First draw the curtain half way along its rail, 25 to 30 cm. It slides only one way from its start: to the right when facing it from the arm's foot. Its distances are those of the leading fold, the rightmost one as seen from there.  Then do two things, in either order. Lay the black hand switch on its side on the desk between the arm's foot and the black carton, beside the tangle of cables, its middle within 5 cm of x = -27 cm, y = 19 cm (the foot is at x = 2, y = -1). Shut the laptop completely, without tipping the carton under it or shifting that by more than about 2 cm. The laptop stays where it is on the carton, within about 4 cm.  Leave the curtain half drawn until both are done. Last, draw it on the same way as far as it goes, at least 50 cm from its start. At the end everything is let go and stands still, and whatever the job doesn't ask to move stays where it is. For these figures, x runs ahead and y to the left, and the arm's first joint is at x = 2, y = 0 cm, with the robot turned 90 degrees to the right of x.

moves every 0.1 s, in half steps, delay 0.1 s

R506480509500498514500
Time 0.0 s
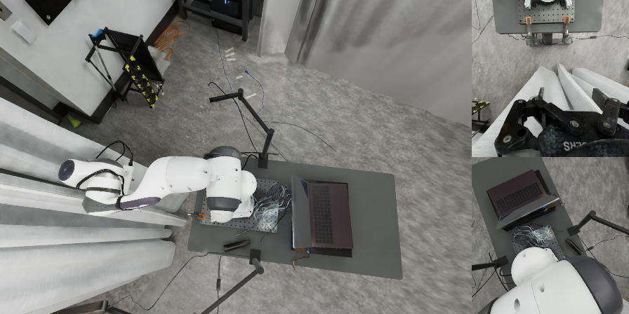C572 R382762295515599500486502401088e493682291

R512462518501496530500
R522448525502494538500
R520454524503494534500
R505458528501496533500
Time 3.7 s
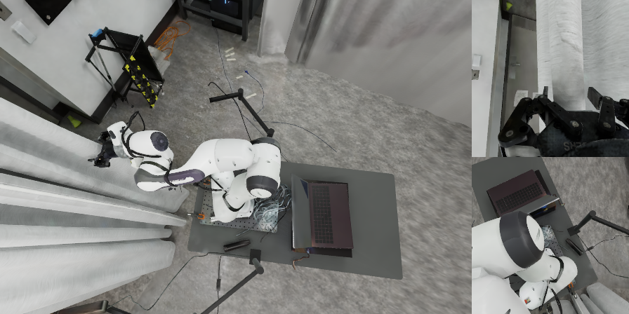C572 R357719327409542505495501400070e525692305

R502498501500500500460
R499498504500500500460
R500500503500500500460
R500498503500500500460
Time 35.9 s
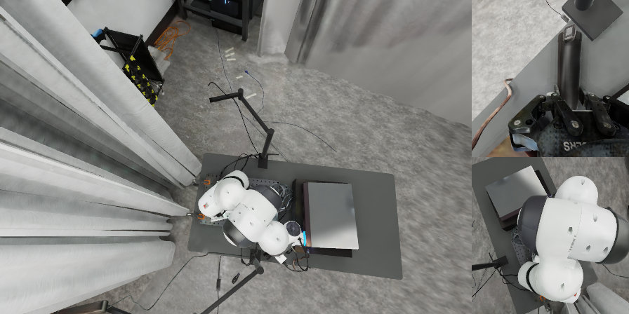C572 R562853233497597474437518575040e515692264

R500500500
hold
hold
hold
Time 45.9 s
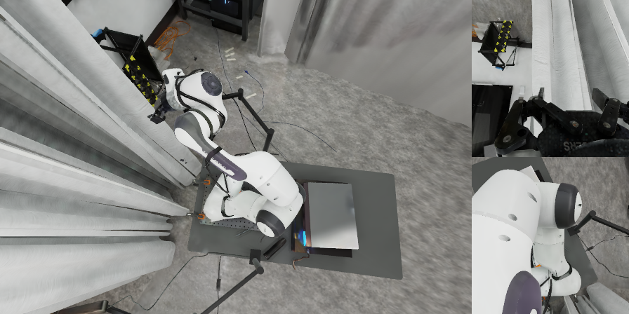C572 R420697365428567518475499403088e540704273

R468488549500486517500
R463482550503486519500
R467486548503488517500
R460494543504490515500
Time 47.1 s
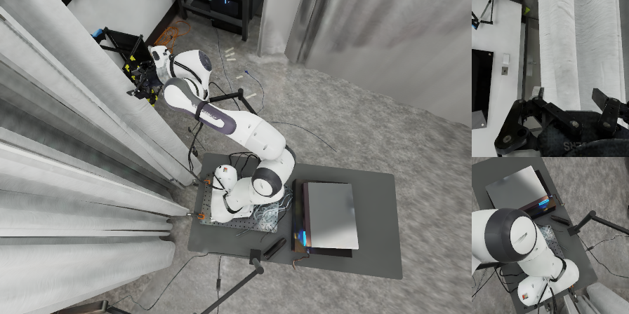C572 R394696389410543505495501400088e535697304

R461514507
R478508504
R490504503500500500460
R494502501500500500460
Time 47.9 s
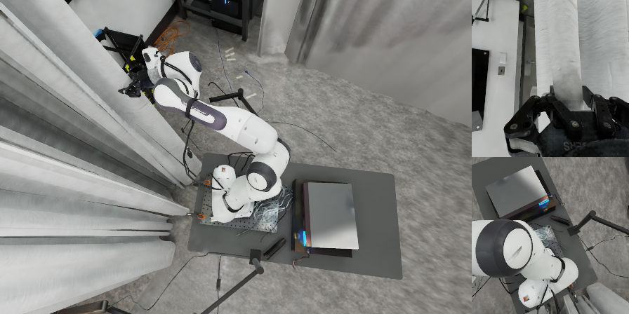C572 R386698389409542504496501400054e530695308

R499502504500502500460
R499502504500502500460
R500502503
R500502503
R500502503
R500502503
R505502513
R510502524
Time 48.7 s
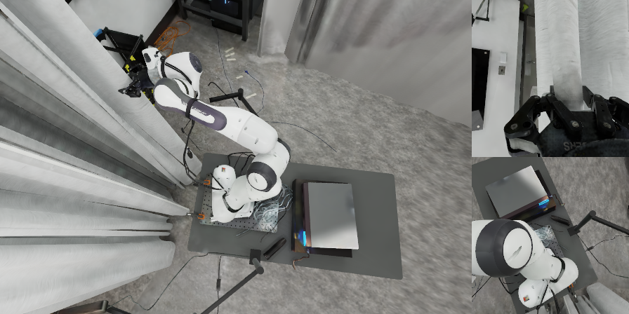C572 R386698389409542504496501400054e530695308

R522502549
R529502567
R529502567
R528502564
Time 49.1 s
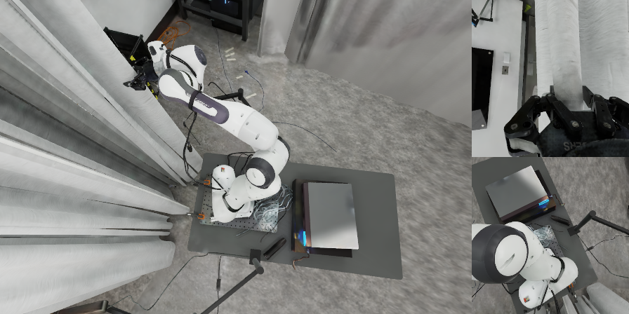C572 R391698399409542505496501400054e529696311

R527502563
R527500563
R528500564
R528500564
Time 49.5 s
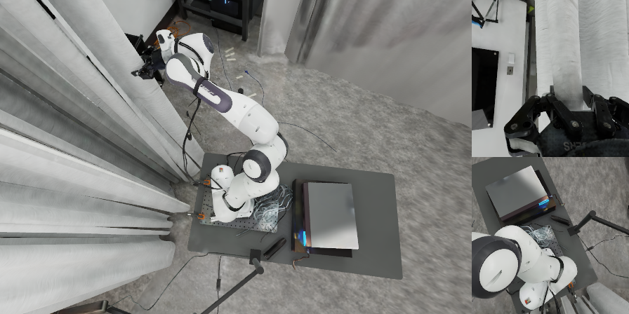C572 R397698411409542505496501400054e527696316

R528500561
R527500563
R528500564
R528500564
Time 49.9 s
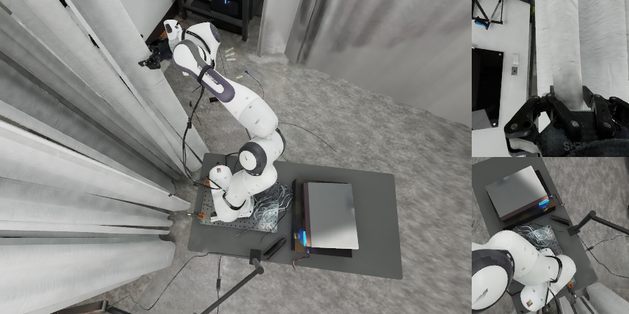C572 R402698423409542505496501400054e525697322

R528500564
R530500565
R530500562
R530500562
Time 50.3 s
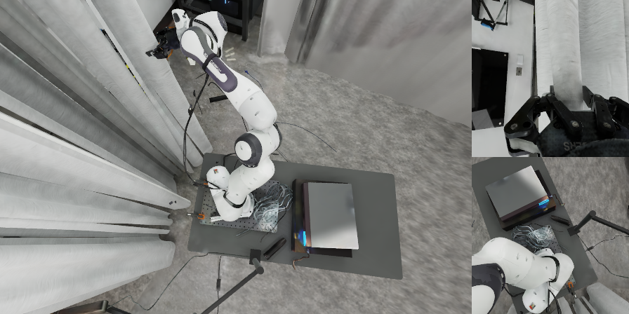C572 R408699436409542505496501400054e522699330

R530500562
R528500561
R519500540
R514500529
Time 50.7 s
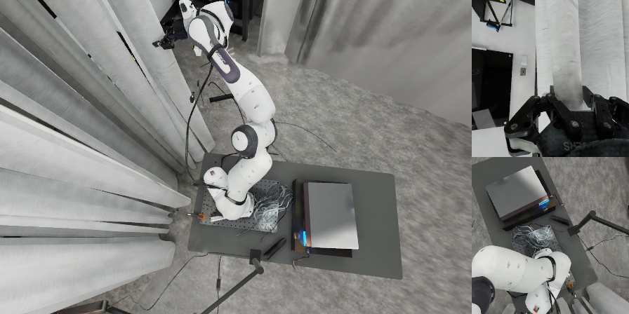C572 R413699447409542505495501400054e519703338

R513500526
R514500532
R514500529
R509500521
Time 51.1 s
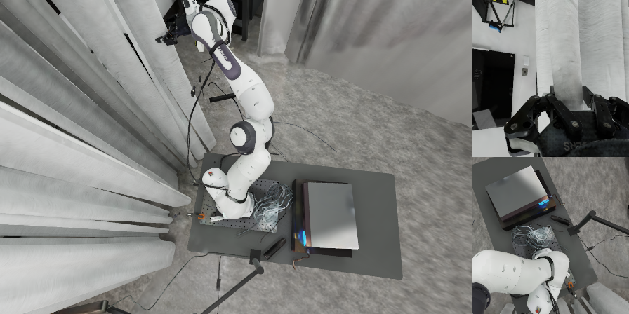C572 R416699452409542505495501400054e517705342

R507500517
R509500516
R507500517
R509500519
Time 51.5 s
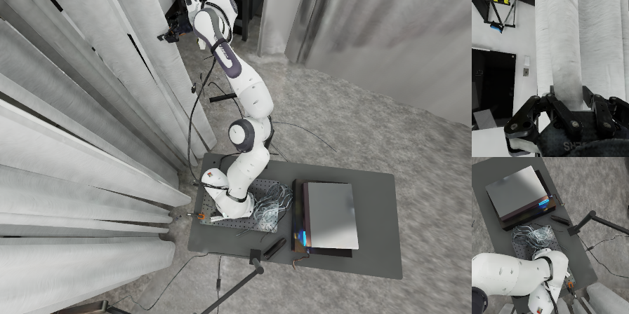C572 R417699455409542505496501400054e516707344

R509500516
R504500508
R502500504
hold
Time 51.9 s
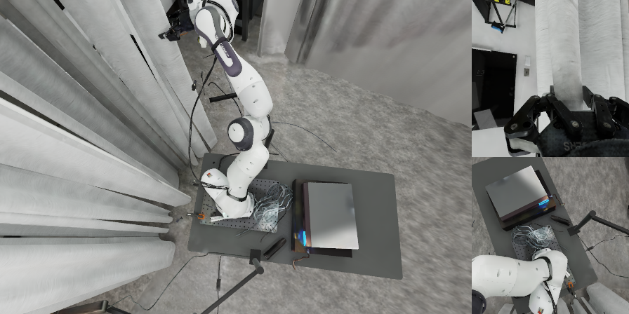C572 R418699457409542505496501400054e515708346

hold
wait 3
R504500508
R506500512
R509500516
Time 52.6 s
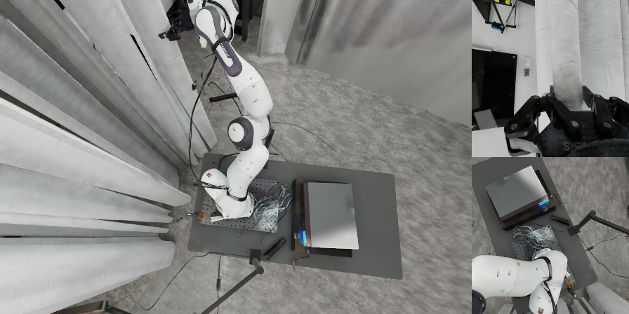C572 R418699458409542505495501400054e515708347

R509500516
R505500511
R506500509
R505500511
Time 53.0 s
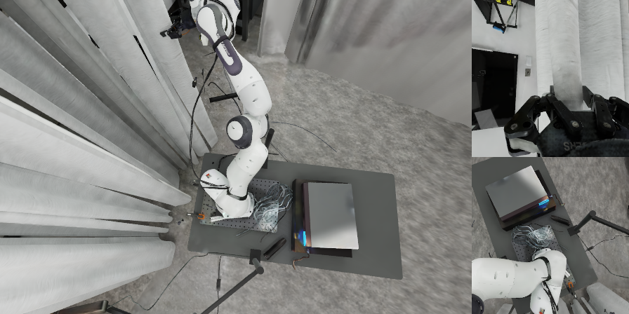C572 R420699460409542505495501400054e513710349

R507500515
R509500516
R511500520
R500500500500500500490
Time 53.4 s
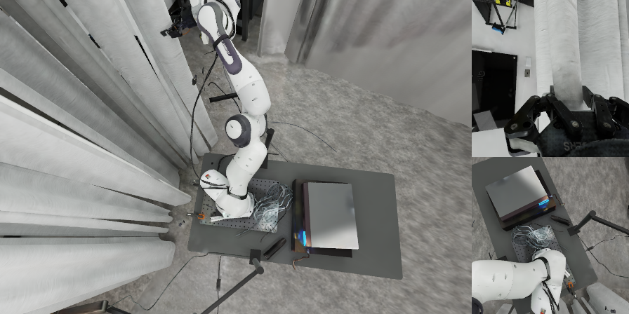C572 R420699461410543503496500400054e512711350

hold
hold
hold
R500500500500500500534
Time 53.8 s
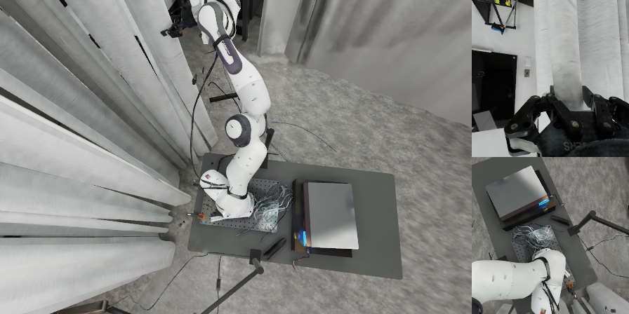C572 R420699461410543503496500400054e512711351

R500500500500500500534
R500500500500498500534
R499504494500496500526
R498502496500496500517
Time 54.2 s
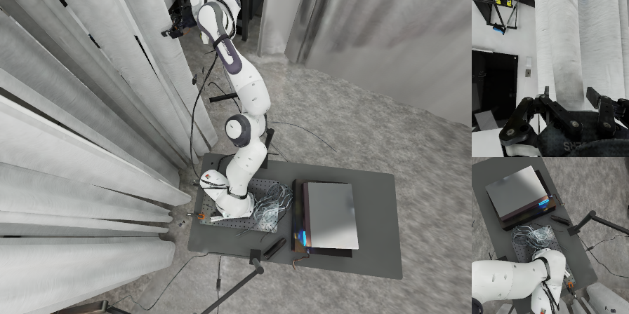C572 R420698462410543504496500400076e512711351

R500500497500498500507
hold
hold
hold
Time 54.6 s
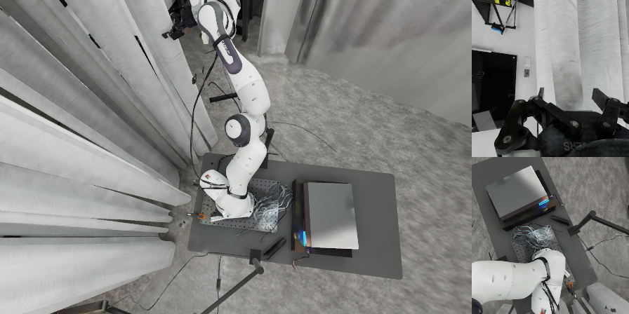C572 R420699461410543503497500400088e512711351

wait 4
R530474499
R560448498
R584424495
R581422496
R540456501
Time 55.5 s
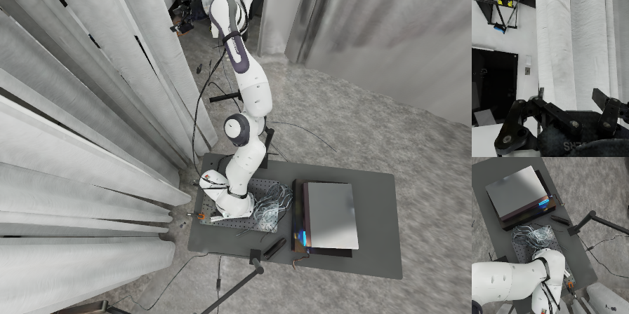C572 R433687460410543503497500400088e510712352

R508488503
R492506504
hold
R504498498
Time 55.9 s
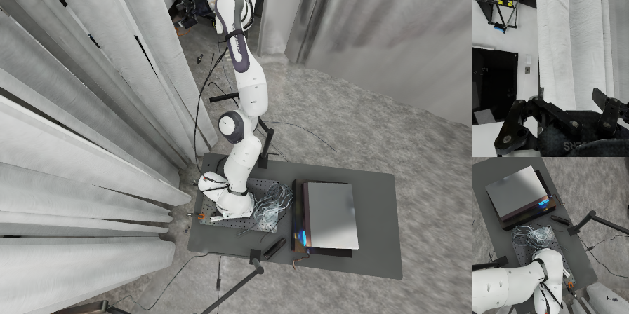C572 R436684461410543503497500400088e504714356

hold
hold
hold
hold
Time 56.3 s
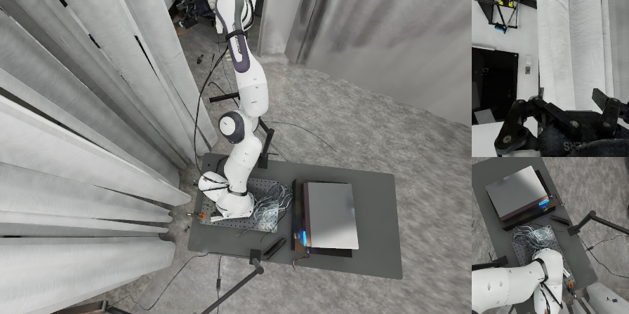C572 R436684460410543503497500400088e505714355

hold
hold
hold
hold
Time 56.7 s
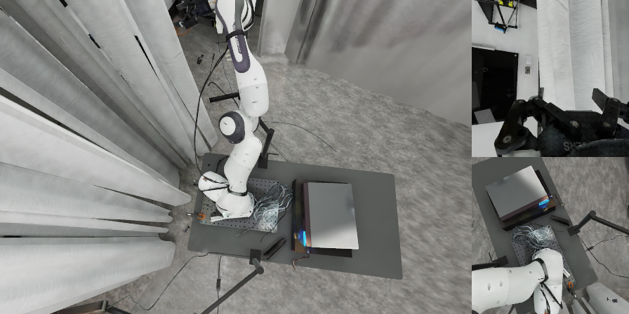C572 R436684460410543503497500400088e505714355

hold
hold
hold
hold
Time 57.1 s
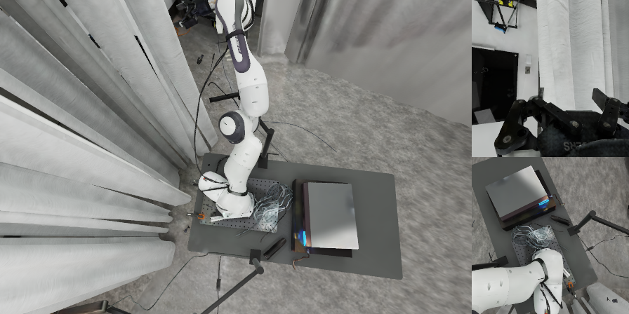C572 R436684460410543503497500400088e505714355

hold
hold
hold
hold
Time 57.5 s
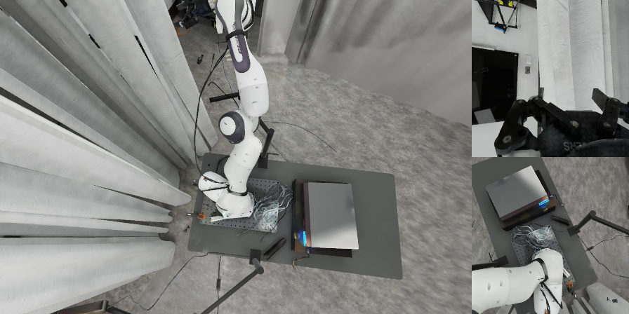C572 R436684460410543503497500400088e505714355

done
